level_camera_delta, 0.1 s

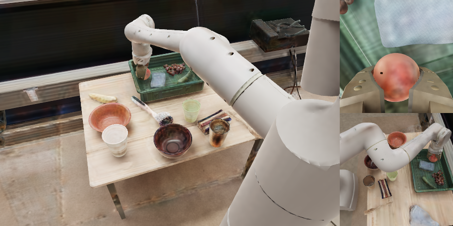R -134 718 960, -5 98 18, -17 17 -97, 86. Camera 754, 0 72 69, 100 0 0

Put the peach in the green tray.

R500500500500500500513
